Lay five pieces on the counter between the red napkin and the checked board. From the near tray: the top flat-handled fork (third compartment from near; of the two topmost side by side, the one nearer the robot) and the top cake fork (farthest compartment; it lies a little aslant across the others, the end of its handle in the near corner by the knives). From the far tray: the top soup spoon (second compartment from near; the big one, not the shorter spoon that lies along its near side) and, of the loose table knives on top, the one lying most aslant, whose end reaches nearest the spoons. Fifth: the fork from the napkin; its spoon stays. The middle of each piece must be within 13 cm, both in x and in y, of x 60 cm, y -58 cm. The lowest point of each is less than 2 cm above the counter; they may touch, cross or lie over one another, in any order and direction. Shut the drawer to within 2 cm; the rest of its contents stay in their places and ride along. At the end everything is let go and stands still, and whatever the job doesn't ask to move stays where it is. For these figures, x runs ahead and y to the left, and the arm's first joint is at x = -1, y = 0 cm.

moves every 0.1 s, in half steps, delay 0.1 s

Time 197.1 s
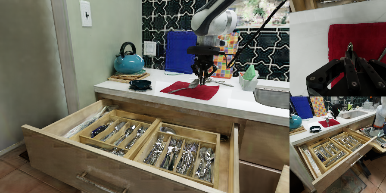C520 R571559464501600500416501554011e602456353

R533480539501444498490
R532488541500442496490
R532496545500442496490
R532504547500440496490
R530508551499440497490
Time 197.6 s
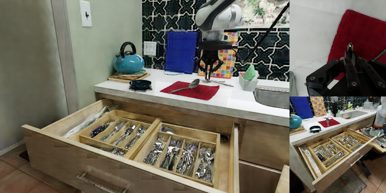C520 R578554469503600501403503524011e603456355

R530512551499440497490
R529512552499442497490
R529512552499442497490
R527512552499440497490
R527512552499440497490
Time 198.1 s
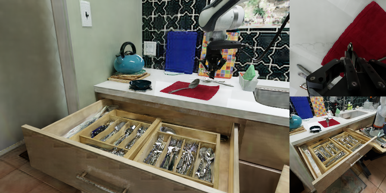C520 R586554475505600503401505490011e604458358

R527512552501440498490
R527512552501440498490
R526512553501440498490
R526514555501440498490
R525514557501440498490
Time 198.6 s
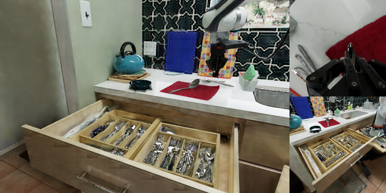C520 R593554482506600504410507457011e605460362

R525514557503440499490
R525514557503440499490
R527514558503440499490
R526514560503440499490
R527520562504446500490
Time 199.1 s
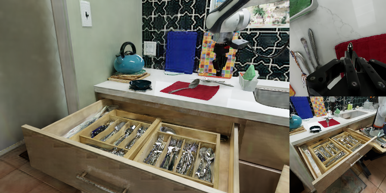C520 R601554488506600506431509429011e608463367

R526524564504450500490
R531544568504464500490
R532556571504476502490
R523558565504486502490
R513562559505490502490
